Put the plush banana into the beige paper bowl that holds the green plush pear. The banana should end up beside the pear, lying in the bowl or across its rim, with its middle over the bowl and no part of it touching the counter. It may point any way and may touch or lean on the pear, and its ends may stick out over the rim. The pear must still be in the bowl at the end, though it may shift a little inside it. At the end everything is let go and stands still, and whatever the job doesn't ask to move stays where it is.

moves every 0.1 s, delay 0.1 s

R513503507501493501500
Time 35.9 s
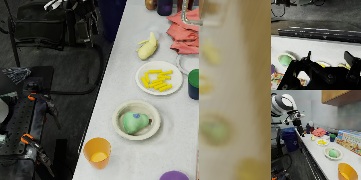C550 R465666442514597479512519597088e354556412

R526506513503486503500
R527506513503486503500
R536508517503484504500
R542510519504481504500
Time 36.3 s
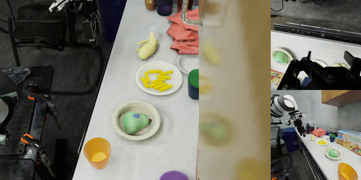C550 R468667445515597482501518598088e358556412

R537508517503484503500
R541509518503483504500
R544509519503481504500
R538506516502484503500
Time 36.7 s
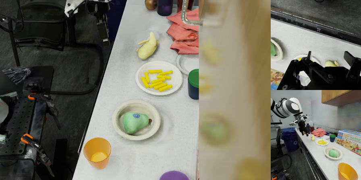C550 R477669449514598488485514598088e368556412

R541507517503482503500
R544508519503480503500
R538506516503483502500
R541508518503482503500
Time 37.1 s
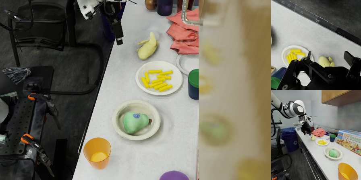C550 R487672454512599493468511594088e379558412

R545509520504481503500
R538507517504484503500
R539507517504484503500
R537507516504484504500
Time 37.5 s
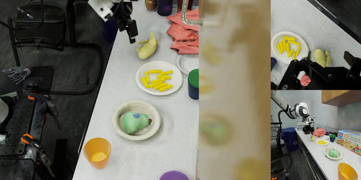C550 R496674459511599497452508587088e390561412

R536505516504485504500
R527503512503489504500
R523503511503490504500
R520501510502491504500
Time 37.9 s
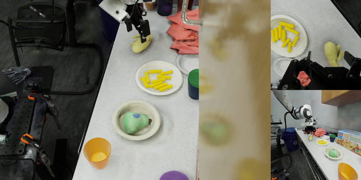C550 R504676462509600501441505580088e399565412

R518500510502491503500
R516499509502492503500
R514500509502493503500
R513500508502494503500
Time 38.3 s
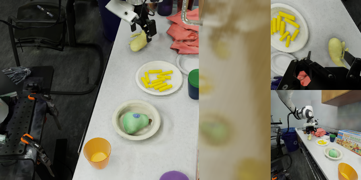C550 R509677464508600503435503576088e404568413

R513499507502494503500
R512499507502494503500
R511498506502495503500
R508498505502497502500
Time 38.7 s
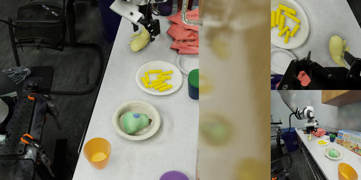C550 R511678465506600504431502572088e407570413

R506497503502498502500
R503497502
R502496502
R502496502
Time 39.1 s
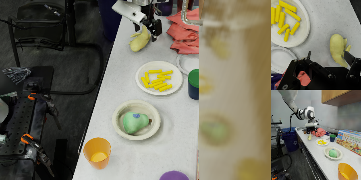C550 R513679466506600504430501572088e408571413

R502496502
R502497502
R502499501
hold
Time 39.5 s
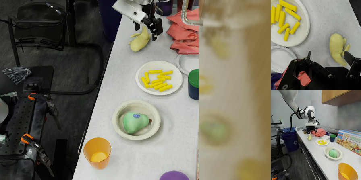C550 R513677466505600505429500571088e408571412

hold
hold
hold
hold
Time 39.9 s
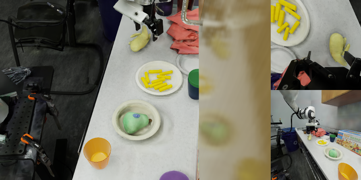C550 R513678466504600506429499571088e409572412

hold
R490500511
R480500522
R479500523
R475511524499501498500
R476520521
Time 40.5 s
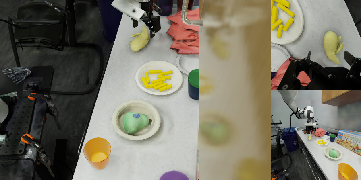C550 R510678472503600507428498569088e409572413

R481519514499502497500
R489523507499502497500
R496524501499502496500
R501526498499502496500
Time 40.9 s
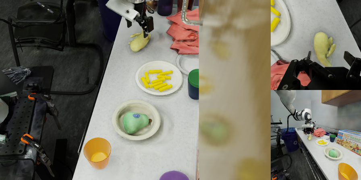C550 R504683478502600507428497569088e409572415

R503525497498502496500
R504523497498502497500
R504519497498502496500
R504516498498502496500
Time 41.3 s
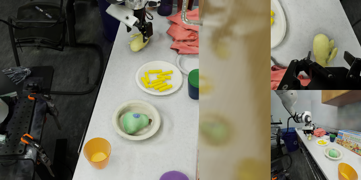C550 R504690478502600508428496569088e411574415

R504514498498502496500
R503510498498502496500
R503510498498501496500
R503510498498501496500
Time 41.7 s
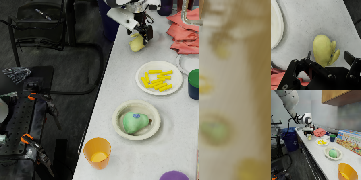C550 R504693478502600508428496570088e413575415

R503510498498501496500
R503508498498502496460
R503507497498502496460
R503505497498502496460
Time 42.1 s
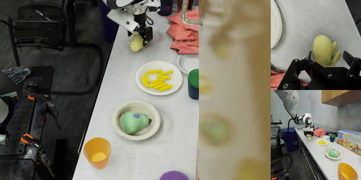C550 R505694478502600508428496569080e413575415

R503504497498501496460
R502504497498501496460
R502504497498501496460
R501503498498501497460
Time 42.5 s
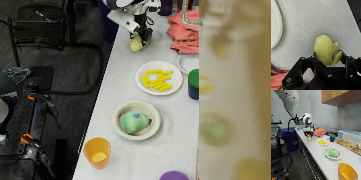C550 R505695478503600508428497570063e413576416

R499502498498501498460
R498502497
R498502497
R497502497
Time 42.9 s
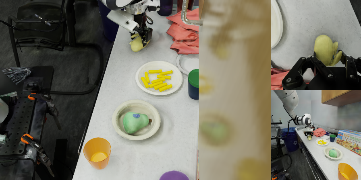C550 R506695479506600506429500570063e413576416

R497502497
R497502497
R497502497
R497502497
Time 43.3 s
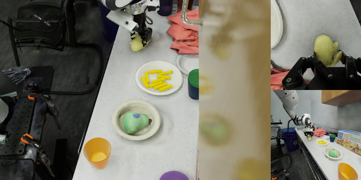C550 R506695478506600506429500571063e413575416

R497502497
R498502497
R498502498
R498502498
R498502498
R498502498
R498502498
R498502498
R498502498
R498502498
R498502498
R498481489
R497460479
R498456466
R500456459
R499462457
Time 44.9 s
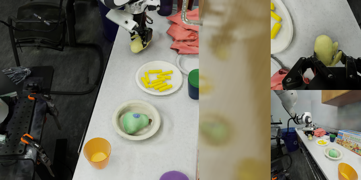C550 R506690471506600504430502571063e410572414

R497472470503498501490
R497479471503498501490
R498482471503498501490
R500483466503498501490
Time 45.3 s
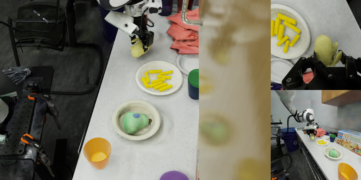C550 R506685458506600503430502572063e404568410

R501483473503498501490
R502482471503498500490
R503482469504497500490
R503481465504497500490
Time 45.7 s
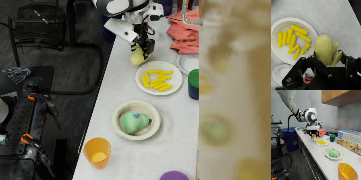C550 R506685446506600503430502572063e402567407

R503482473503498500490
R504482471503498499490
R504482471503498500490
R504482466504498500490
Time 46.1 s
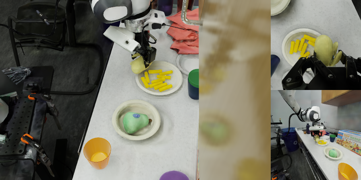C550 R507684434505600503430502572063e400565405

R504482473504498500490
R504482471503498500490
R504482470503497500490
R505482466503497500490
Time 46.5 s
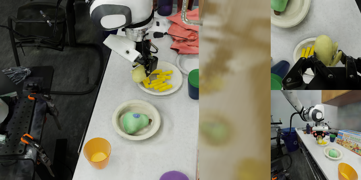C550 R508683422505600503431502572062e399565402

R504482474503497499490
R505482472504498499490
R505482471504498499490
R506482466504498500490
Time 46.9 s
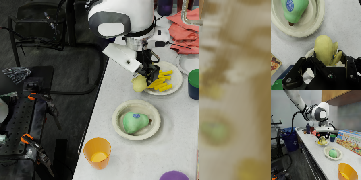C550 R508682410505600503431502572062e398564400

R505483473503497500490
R507482472503497500490
R509481472504497499490
R511480467504497499490
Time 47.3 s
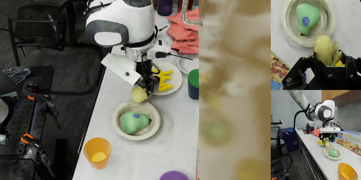C550 R508681398505600502430502572062e397564398

R511480474504498499490
R512481472504498499490
R513481471504497499490
R514482468504497499490
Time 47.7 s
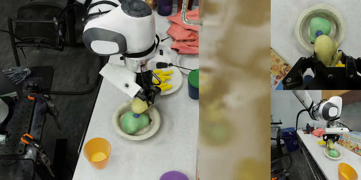C550 R508680386505600502431502572062e396564395

R515483474504497499490
R516485477505498499490
R517487483505497499490
R517488485505497499490
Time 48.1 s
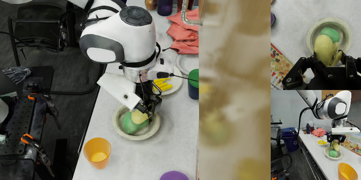C550 R508678375505600502431502572062e396564393

R517489488505497499490
R517489491505497499490
R517489494505497499490
R517489496505497499490
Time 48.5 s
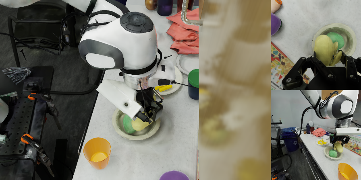C550 R508677370505600502430502572062e397565391

R517489497505498499490
R517489497505498499490
R517489496505498499490
R517489498505497499490
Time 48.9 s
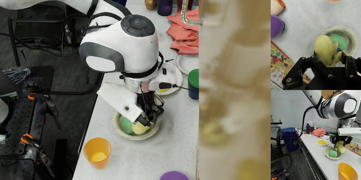C550 R508677367505600502431502572062e397565391

R516490501505497499490
R516490504505497499490
R516490506504497499490
R516490506504497498490
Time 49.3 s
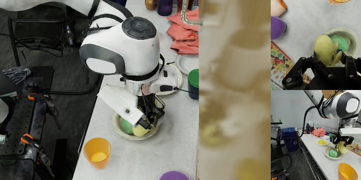C550 R509677365504600502431501572062e398565390

R515490506504498498490
R515490506504498498490
R512492504503499499490
R508495502
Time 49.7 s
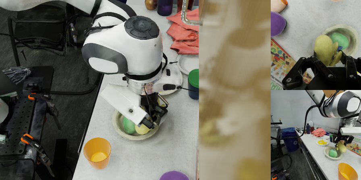C550 R511675366505600505429500571062e399566389

R504498500
hold
hold
hold
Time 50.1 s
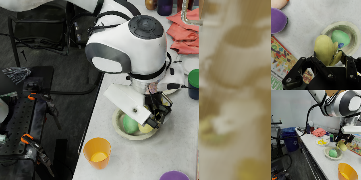C550 R513675367505600506429499570062e400567389

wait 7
R496504500500492500490
R494508499500484500490
R493514499500479500490
R493517499500479500490
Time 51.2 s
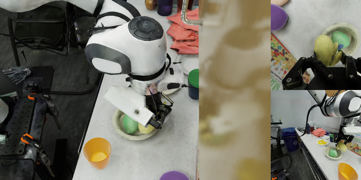C550 R512675367505600507423499564062e400567388

R495516500500483500490
R498515500500489499490
R501514500499494499490
R502514499499497498490
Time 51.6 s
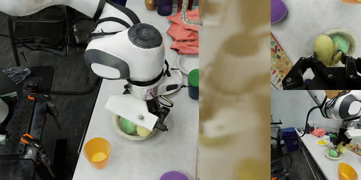C550 R510679367502600508414498551062e400567388

R503514498
R503514498
R503513498
R503510498
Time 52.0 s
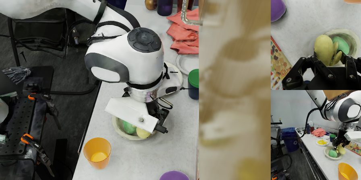C550 R510682367503600508413498550062e401568387

R503508498
R503506497
R503505497
R502504498
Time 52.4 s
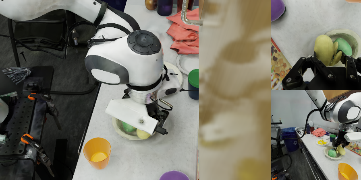C550 R510683367503600508413499550062e402568387

R501503498
R500501498
hold
hold
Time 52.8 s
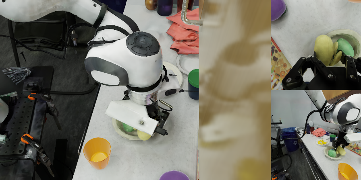C550 R510684367504600508413500550062e402568387

hold
R500500500500500500518
R500500500500500500518
R500500500500500500518
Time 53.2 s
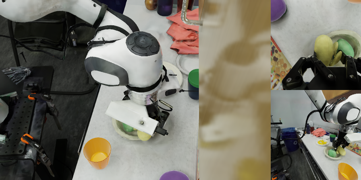C550 R510684366504600507413500549066e402568387

R500500500500500500511
hold
hold
hold
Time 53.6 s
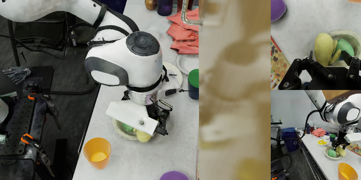C550 R510684366504600507413500549080e402568387

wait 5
R499476498
R497453497
R486432498500500501508
R474420501501500501508
R475437504501500501506
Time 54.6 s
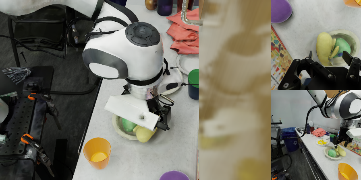C550 R510675365505600506413501549086e398566388

R480460506
R486483508
R490498508503500502500
R492502508504500502500
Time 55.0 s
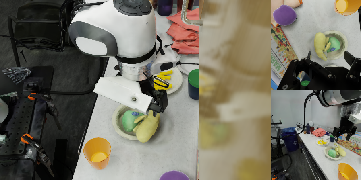C550 R506661364505600504413503549088e391562392

R494501507504500502500
R496498505503500501500
R498497503
R499496501
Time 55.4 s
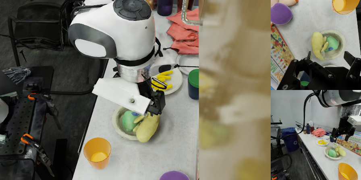C550 R505663366504600507413500549088e391562392

R500496500
R500496500
R500497499
hold
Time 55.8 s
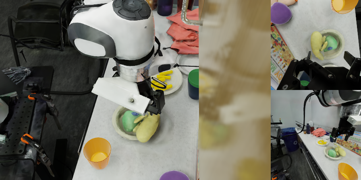C550 R504662366504600508413500549088e391562392

hold
hold
hold
hold
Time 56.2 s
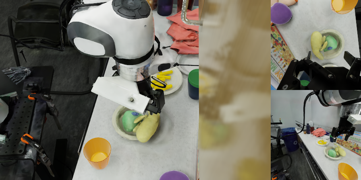C550 R504662366504600508413500549088e390562392

hold
hold
hold
hold
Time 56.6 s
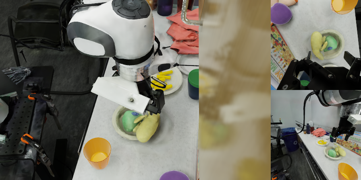C550 R504662366504600508413500549088e390562392

hold
hold
hold
hold
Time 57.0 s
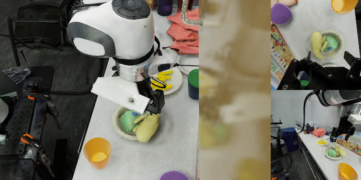C550 R504661366504600508413500549088e390562392

hold
hold
hold
hold
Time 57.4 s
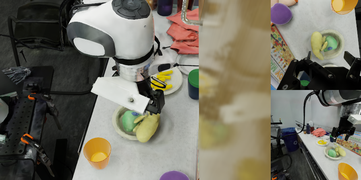C550 R504661366504600508413500549088e390562392

done
